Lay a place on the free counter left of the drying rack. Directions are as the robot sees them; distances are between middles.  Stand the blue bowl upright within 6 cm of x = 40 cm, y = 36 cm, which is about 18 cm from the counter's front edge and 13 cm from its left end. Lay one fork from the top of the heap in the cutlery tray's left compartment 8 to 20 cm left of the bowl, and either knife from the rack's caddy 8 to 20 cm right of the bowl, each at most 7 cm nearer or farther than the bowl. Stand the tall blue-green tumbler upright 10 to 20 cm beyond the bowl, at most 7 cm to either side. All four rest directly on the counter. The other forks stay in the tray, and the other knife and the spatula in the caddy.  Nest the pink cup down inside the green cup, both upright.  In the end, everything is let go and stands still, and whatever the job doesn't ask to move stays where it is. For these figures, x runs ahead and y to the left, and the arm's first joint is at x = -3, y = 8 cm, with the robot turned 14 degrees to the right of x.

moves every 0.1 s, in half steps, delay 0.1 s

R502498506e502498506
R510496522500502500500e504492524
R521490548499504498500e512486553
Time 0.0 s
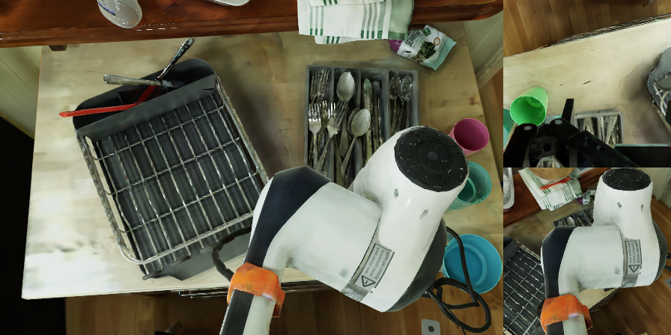C572 R537690282497600496401498515084e484603180

R533486584499506498500e521478588
R542486621501508498500e529474627
R551496654499510498500e540476661
R556510680499512498500e550486690
R557530700498512501500e559500710
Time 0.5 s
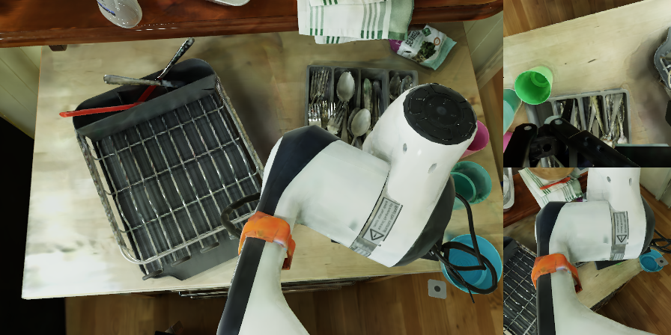C572 R541688297499600498402499518084e487601194

R554550713499512502500e566520720
R548570723500510506500e572542725
R542588723503510510500e576564718
R534602716503510512500e577582705
R527612704504510514500e574598687
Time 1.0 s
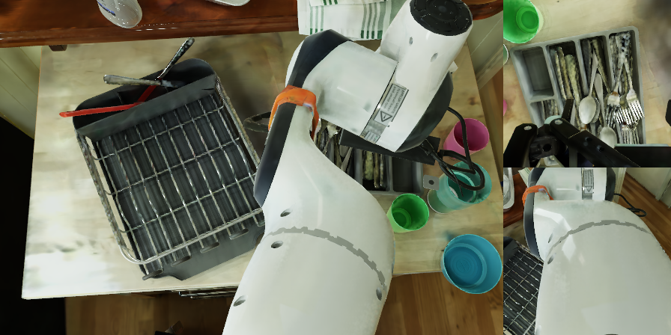C572 R547698332497600499403497522084e497604227

R520612685505510513500e570606666
R514608664508510514500e563606638
R511594638507510513500e554600612
R510572609507508513500e545586585
R509544580506508509500e534564557
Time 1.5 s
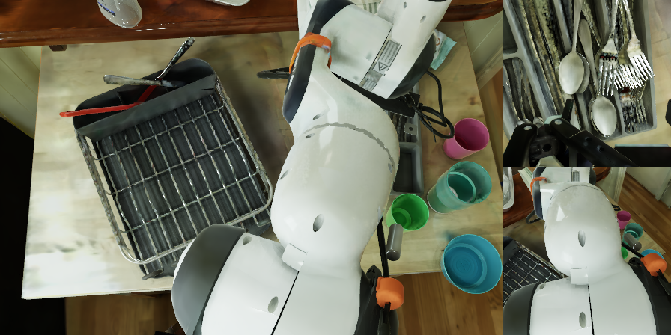C572 R548720360490599501404490526084e506619253

R508518554506506507500e521540534
R507500535505504505500
R504490524503504503500
R502490516
R501492512
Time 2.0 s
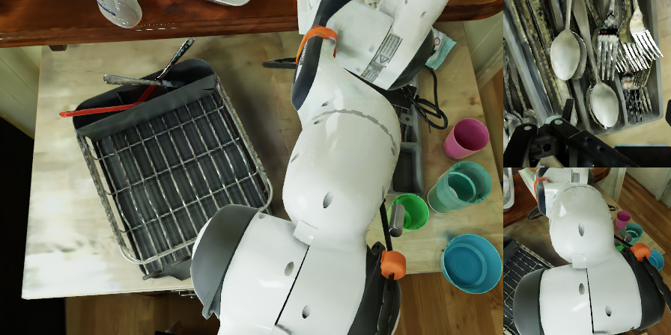C572 R550725366488599503405488527084e510626259

R501494510
R500496506
R499498502
hold
hold
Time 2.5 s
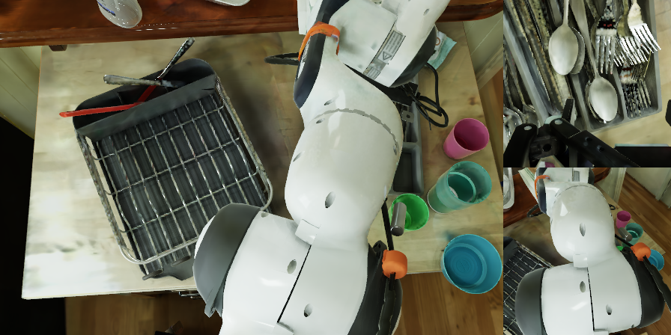C572 R550724368487599504405486528084e510626260

hold
hold
hold
hold
R502524485500504500460
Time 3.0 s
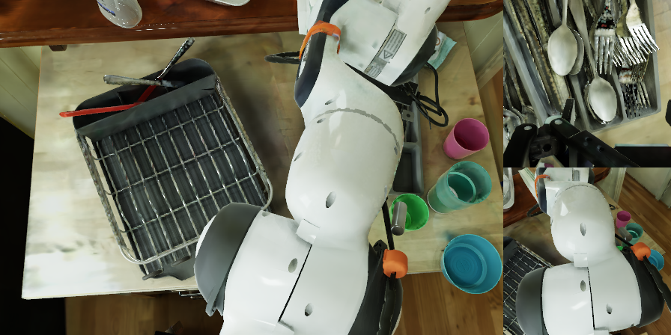C572 R550724368486599503405486529084e510627260

R507550471500510500460
R503578472502508499460
R499596482503506497461
R494588491503502497470
R493568498503500497479
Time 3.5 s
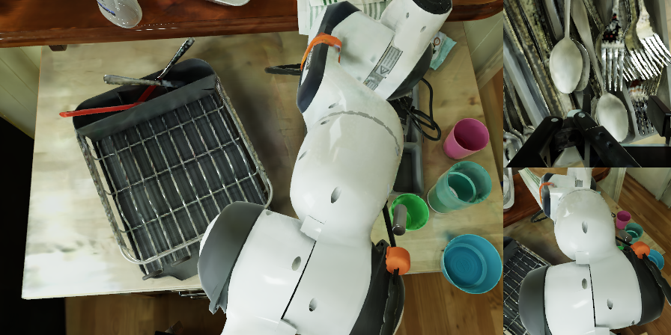C572 R550734365485599502407485532051e511628260

R494546502505500497488
R497522503505500497500
R499510502505500497500
R500502500505500495466
R500502500505500495466
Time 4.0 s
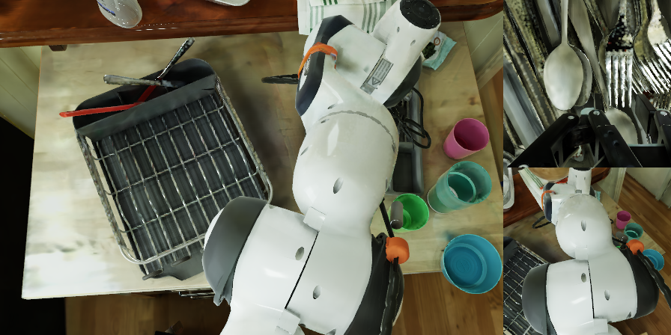C572 R549741365485599502407485533033e512630262

R500502500505500495469
R500502500505500495478
R500502500505500495478
R499500496503500497478
R498500494
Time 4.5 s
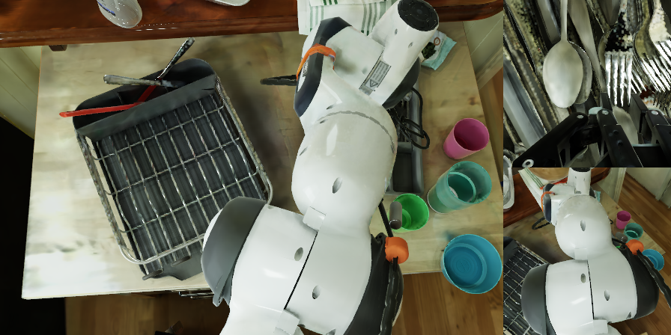C572 R549742366486599504407485533022e512630262

R500498494
R500498494
R501498496
R501492498
R501486498
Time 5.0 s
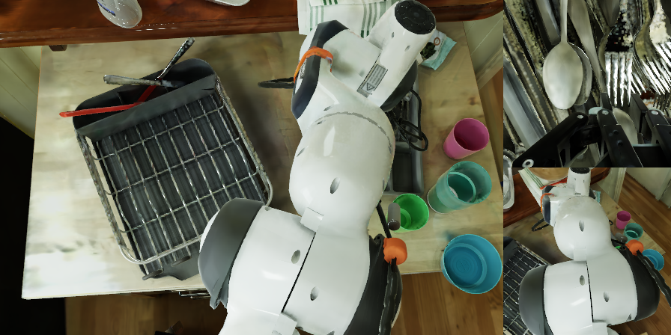C572 R549742365487599505407486533022e511629262

R501466498
R499446498
R499418496
R496396493
R496416493
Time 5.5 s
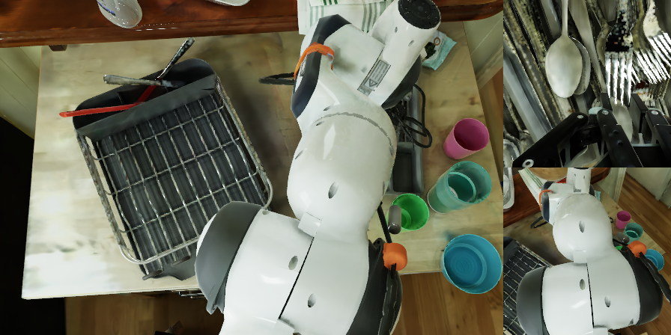C572 R549735366488599506406486532022e510627260

R496444493
R498474494494500502490
R499494496494500502490
R499500496492500502490
R501500496492500502490
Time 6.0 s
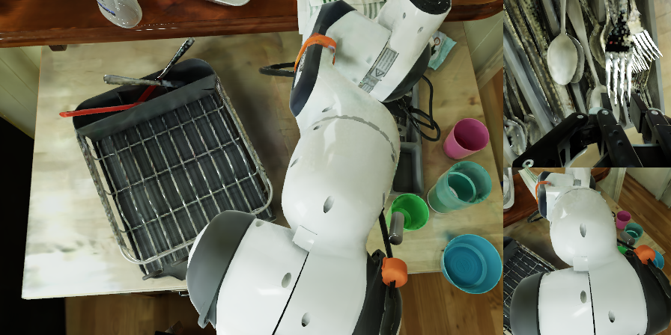C572 R549726365487599507406486532022e509623257

hold
R505498505
R506500509
R506502509
R503504505
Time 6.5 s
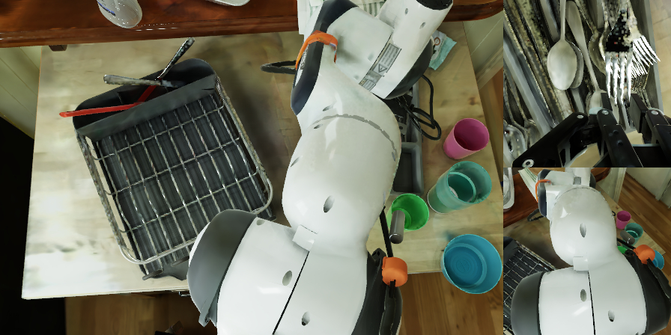C572 R548726364486599504406486532022e509624257

R503502503
hold
hold
hold
hold
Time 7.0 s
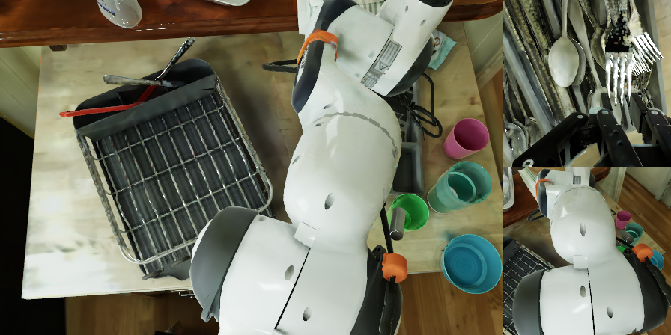C572 R549727365487599504406486532022e509624258

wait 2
R466470480
R433440464
R401414447
R382398430
R385406423502498499490
R396424420500496500490
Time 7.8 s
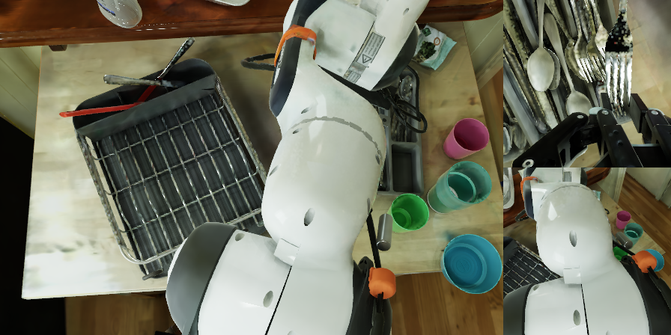C572 R537716363487599504406486532022e504618252

R407442423
R436468436
R437476442499496498490
R431478444
R419474443499494498490
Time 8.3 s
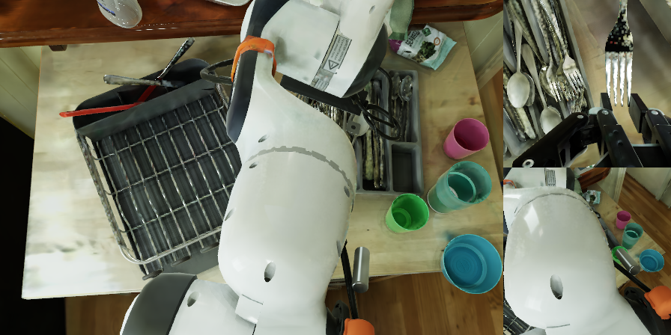C572 R522705354486599503406486530022e497609241

R433478451
R429476448499494498490
R426478447499494498490
R419478443499494498490
R433484451
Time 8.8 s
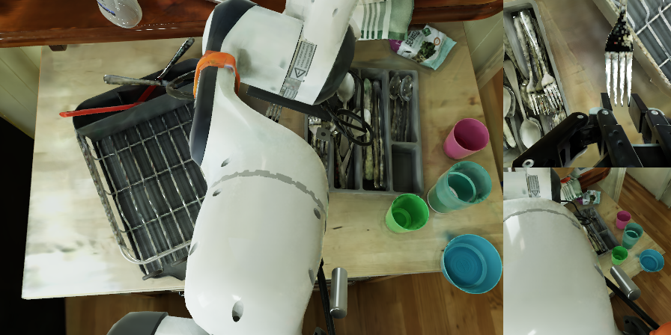C572 R509701349487599502405487527022e493605233

R431486450501494498490
R429488448501494498490
R417488445499492498490
R434490453501494498490
R431492452501494498490
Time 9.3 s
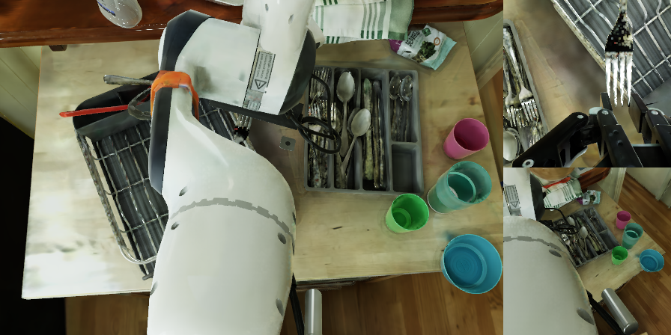C572 R495698343487599500403488523022e489603227

R429494450501492496490
R420494449499492496490
R434496455499494498490
R433496456501494498490
R430498454501492498490
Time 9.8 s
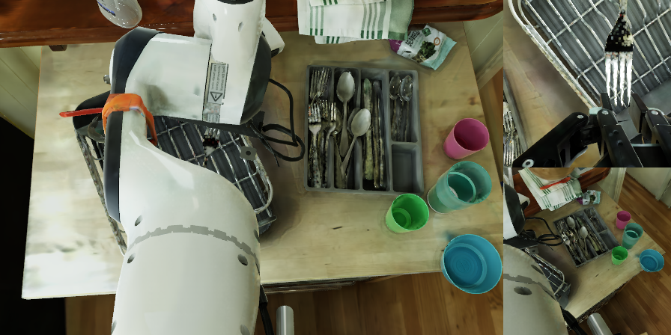C572 R481696338488599499402489518022e486601221

R421500451499492498490
R435500457501494498490
R433502458501494498490
R429504457501492498490
R420506455499492498490
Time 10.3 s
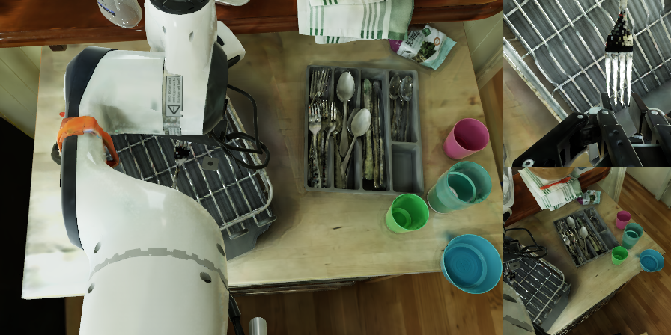C572 R468695332490599498401490514022e483600217

R436506461500494500490
R434506462500494500490
R432508460502494499490
R420510457502492499490
R434508462502494499490
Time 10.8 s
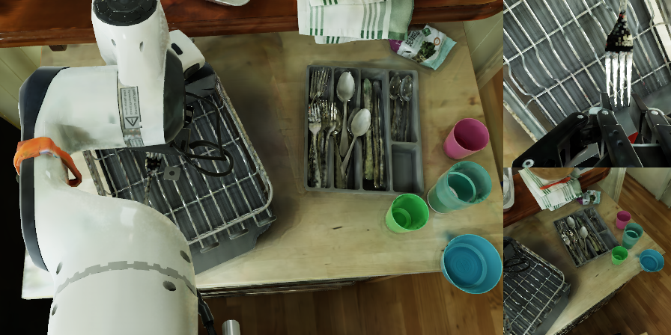C572 R454696327491600496401492508022e481600215

R430510463502494499490
R429512465502494499490
R418516464502492499490
R435514472502494501490
R433518474502494501490
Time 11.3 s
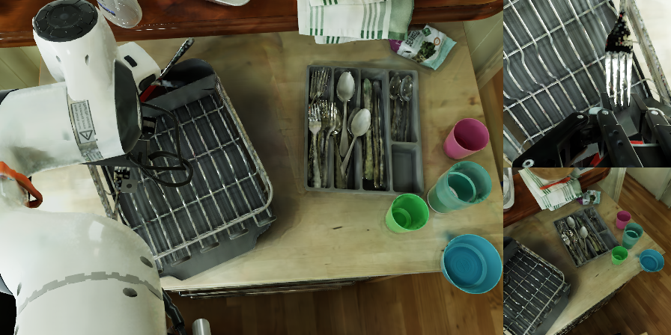C572 R440697321493600494400493503022e479600214

R430524477502494501490
R417528476502494501490
R431528483502494501490
R426530486502494501490
R423532491504494501490
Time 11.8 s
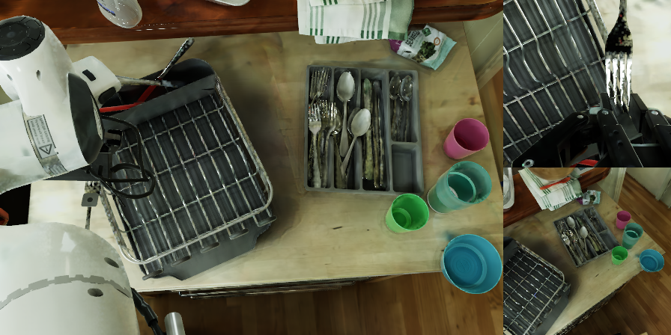C572 R426699316494600493400494499022e477600214

R413536492504492501490
R429530498504494501490
R425534499502494501490
R422536504502494501490
R412542503502494501490
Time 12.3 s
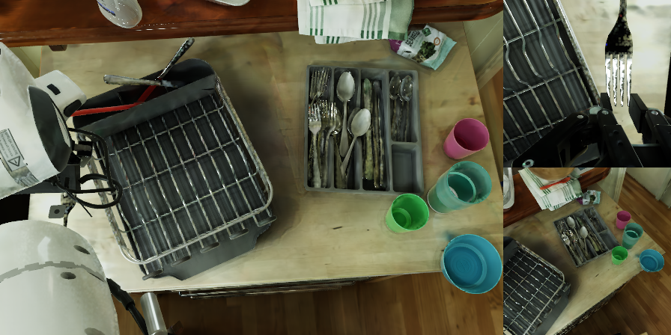C572 R414704312496600493400495495022e476601218

R427536505
R425544505503496503490
R423550508503496503490
R415556508503496503490
R427546507
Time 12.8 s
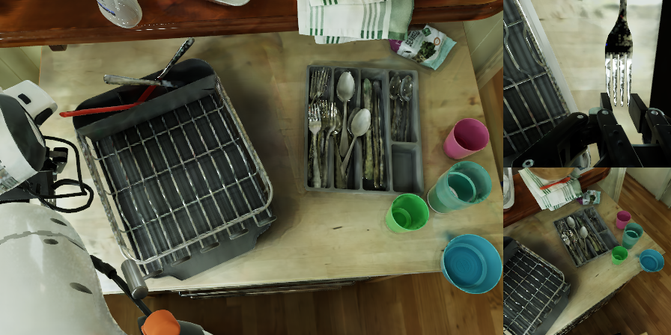C572 R402711311497600493400497492022e473604226

R428554509
R429560513
R423570514
R435558511
R437566510
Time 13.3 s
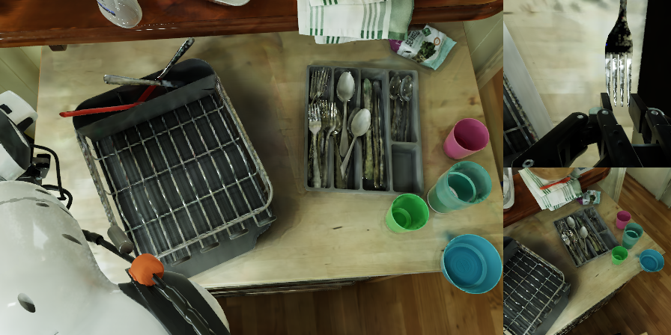C572 R391721312498600493400497491022e469608236

R439572512
R439580512
R449566509
R459568511
R468564511
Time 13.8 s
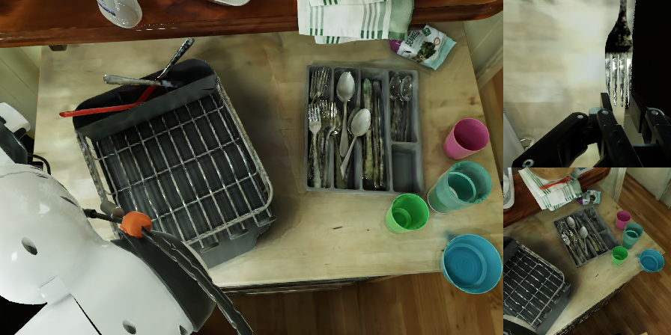C572 R383733312498600493400497491022e465614246

R474562511
R477556508
R479548506
R479540506
R481528505
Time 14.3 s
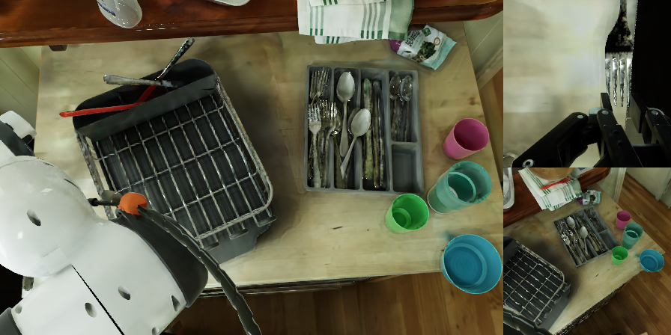C572 R381744313497600492400497491022e463619252

R483522505
R485520504
R486518504
R488520503
R488522503
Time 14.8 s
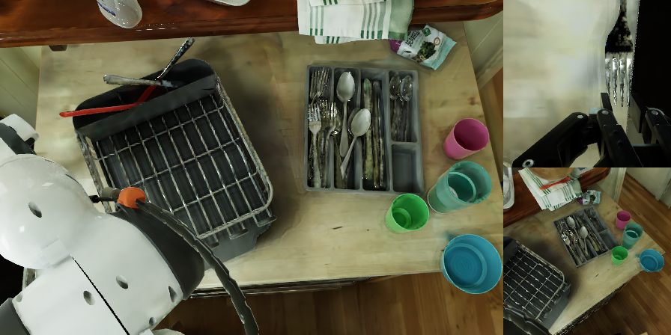C572 R380747313497600492400497491022e462621254

R488520503
R488516503
R486510502
R486506502503498503514
R486504502503498503514
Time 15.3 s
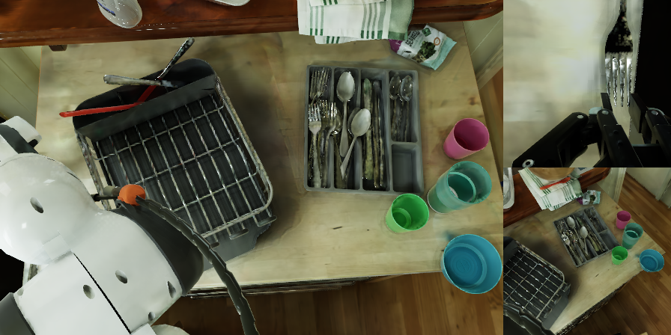C572 R380750313497600492400496491022e461622255

R490504501503498503514
R494504502501500502508
hold
hold
hold
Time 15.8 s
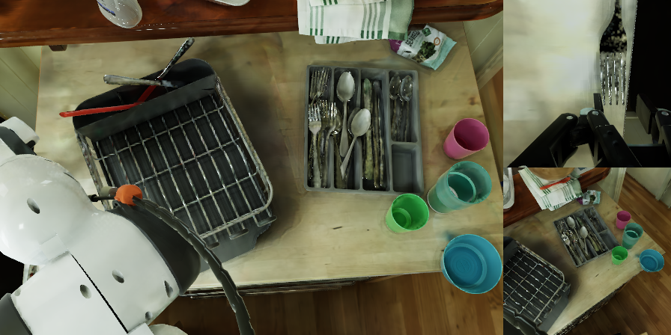C572 R378750314496600493401495491036e461622254

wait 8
R502470499
R502440501
R520398499
R541364491
R573348485
R598348480499500496500
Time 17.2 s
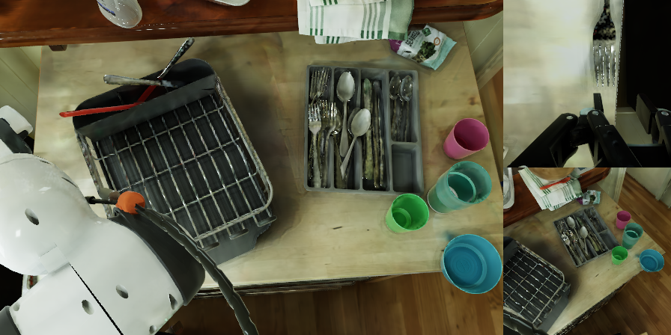C572 R378738316494600493401493492036e463618250

R625366471501506496500
R642386465501514496500
R615428464501510496500
R620438462500514494500
R629442462498518494500
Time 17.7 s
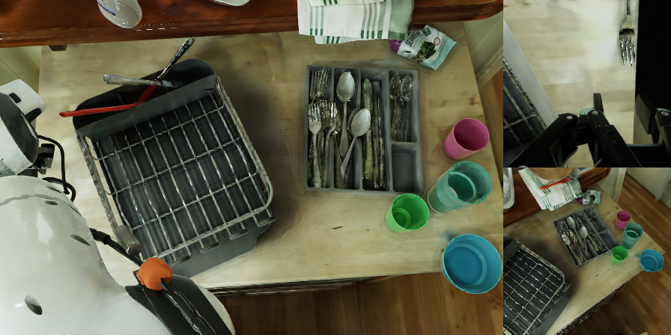C572 R393716316493600495400493498036e471607235

R632444465499520496500
R633446471499520496500
R625450471501520496500
R593466469499514496500
R589472470499514496500
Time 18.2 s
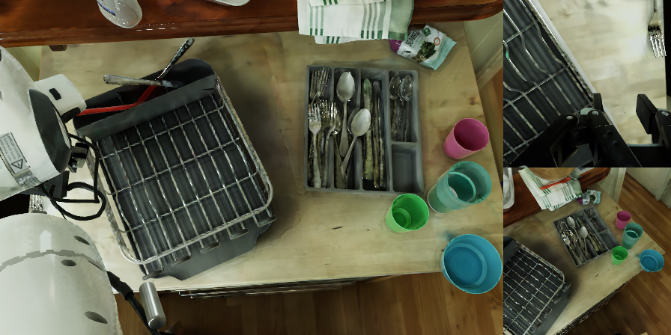C572 R413705315493600496401493512036e476601219

R594474471499516496500
R604472473499518498500
R588478475499514498500
R590476474499514498500
R592476472498516499500
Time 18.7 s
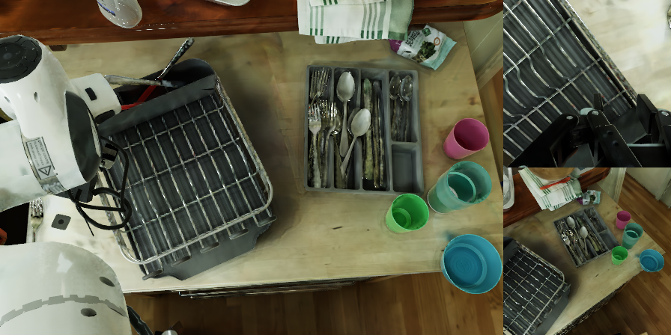C572 R427700315493600498403493523036e478600210

R603474473498518499500
R584480474498514499500
R587480475499514498500
R588482473499516498500
R600480472498518499500
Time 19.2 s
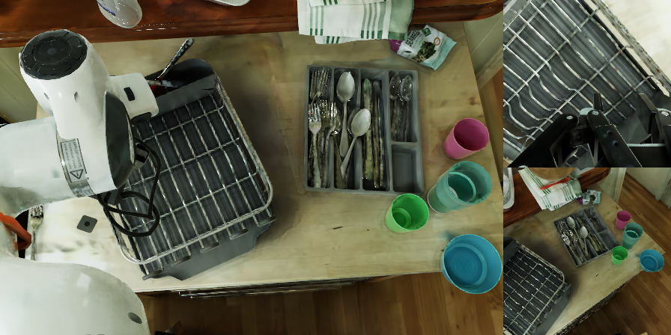C572 R441695314492600499406493533036e479600203

R582484472498516499500
R584484474498516499500
R586484473498516499500
R597484475498520499500
R580488475498516499500
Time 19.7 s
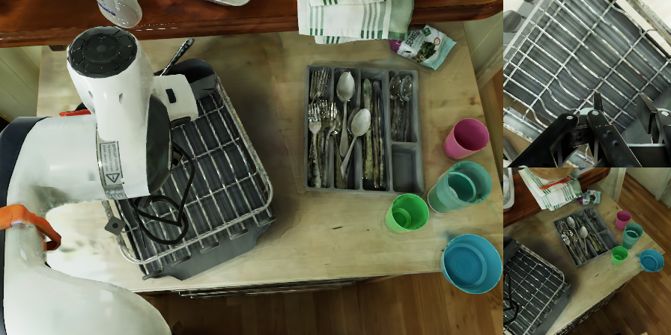C572 R456691314492600500410493544036e480600197

R584488474497516497500
R588488473497516497500
R598486472497518497500
R582490474499514496500
R586490473498514494500
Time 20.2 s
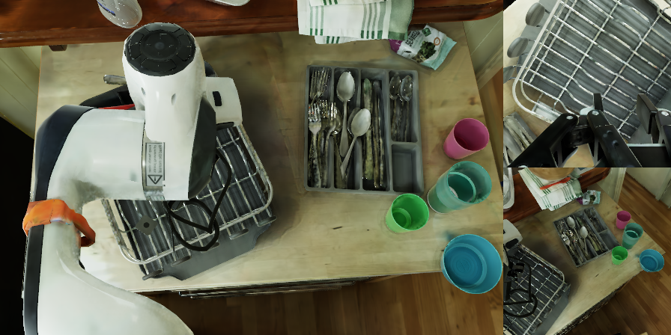C572 R470688314491600501416492554036e480600194

R590490472497516495500
R602488471497518495500
R584492472497516495500
R584490474497516495500
R586490473497516495500
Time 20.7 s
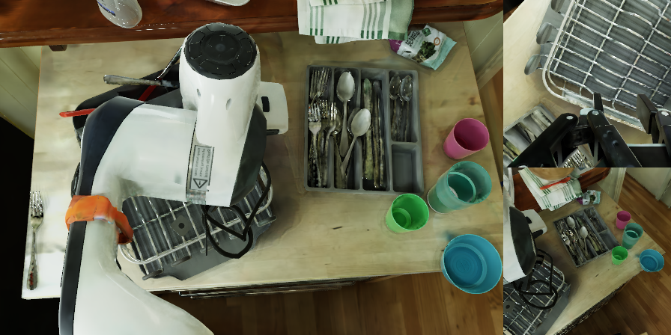C572 R485685313492600503423491563036e480600192

R599488474497518495500
R580490475497516495500
R582488474495516495500
R585486476495516495500
R595484477495520495500
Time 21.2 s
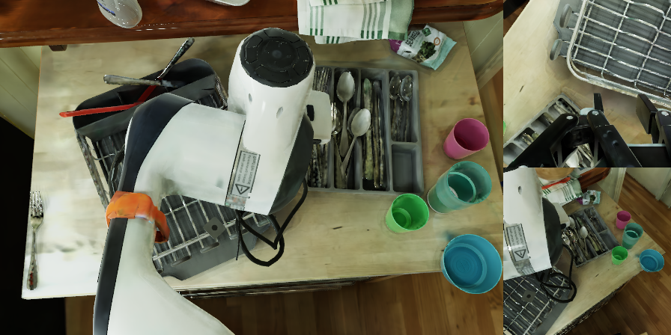C572 R499684312493600505430491571036e481600192

R577486480495516497500
R580488481495516497500
R584490482495516497500
R596490481493518496500
R578494484493516498500
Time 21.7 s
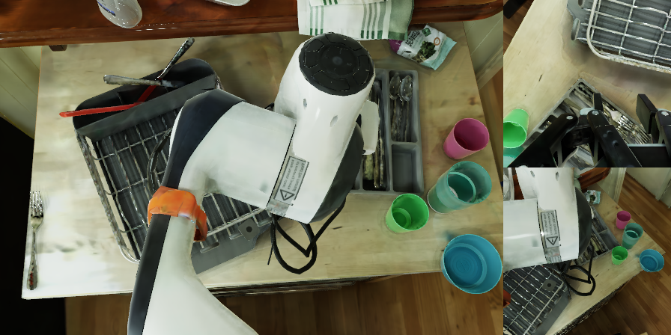C572 R514681311494600507439491578036e481600192

R581494485493516498500
R585494484493516498500
R597492483493518498500
R578494484493514498500
R580496483491516498500
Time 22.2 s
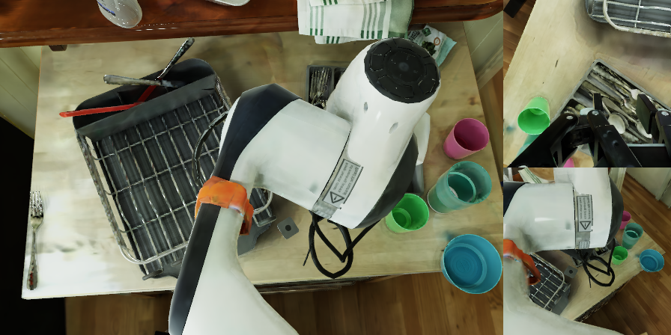C572 R529679310495600508448490585036e482600195

R585496484491516498500
R595496483491518498500
R576498484491514498500
R580500483491514498500
R585500484493514498500
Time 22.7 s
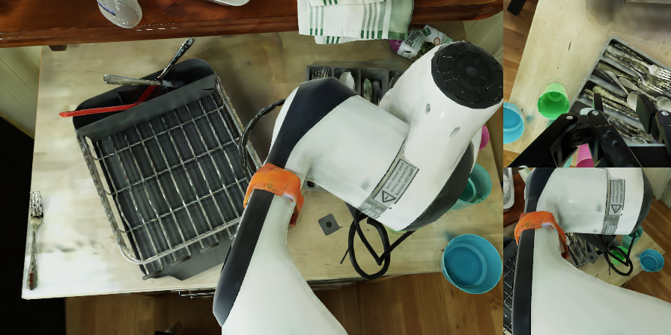C572 R543678308496600508456491589036e485600199

R594498481493516498500
R578498484494514500500
R581502485494514500500
R585504484494512500500
R595504483494514500500
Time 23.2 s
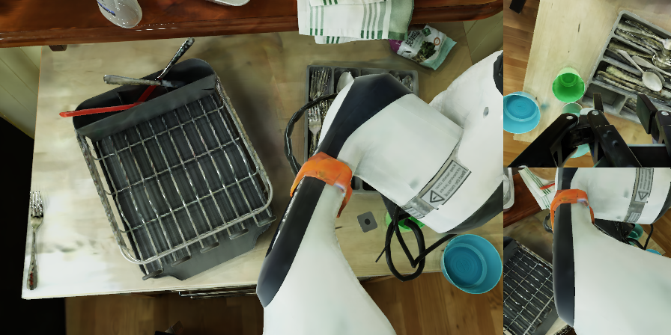C572 R557678307497600509465491593036e488599204

R579504485494510500500
R581508487494508500500
R585510486494508500500
R595512485494508500500
R577510486494506500500
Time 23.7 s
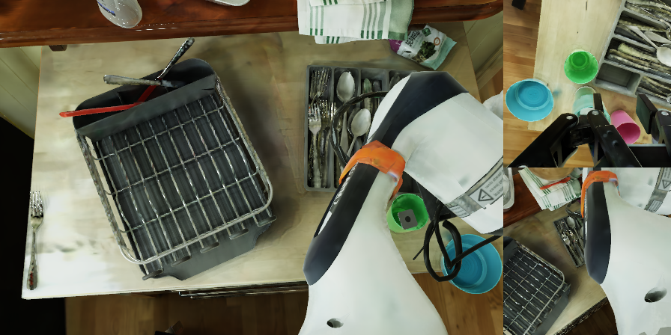C572 R572679305498600509473491596036e493600210

R579516487
R582520489
R592524488
R576522490
R575532495
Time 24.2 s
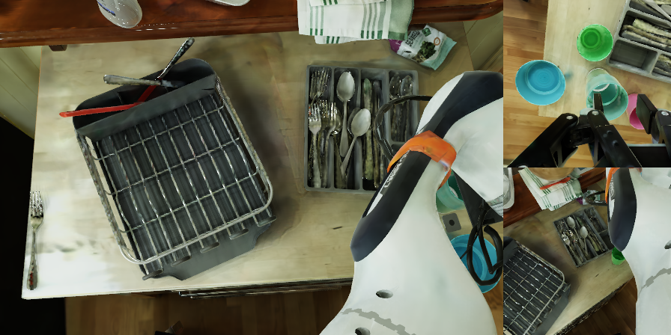C572 R586682303499600507476493597036e499601216

R576542497
R578546498
R570540498
R556544500
R542544501
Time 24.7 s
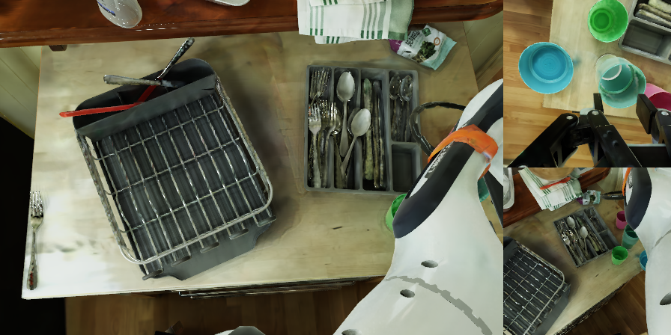C572 R598689301499600505476494597036e505604223

R532542502
R527538501
R525532500
R522526498
R520524499
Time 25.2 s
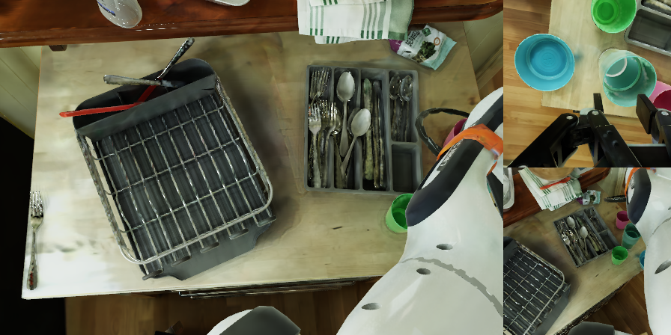C572 R602695302499600505475495597036e509606227

R520522497
R518522497
R518522497
R516516498
R514512496
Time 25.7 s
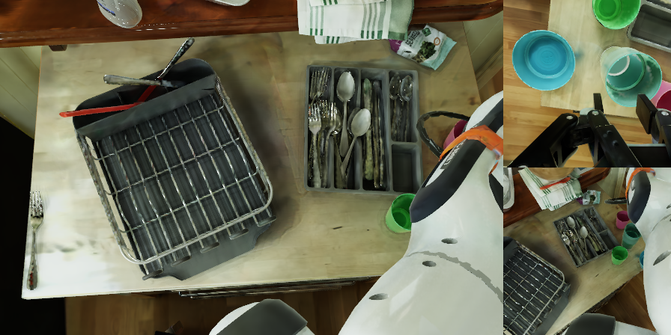C572 R604699302499600505475495597036e510607228

R512506497
R512504497
R512504497
R509504496
R509504496
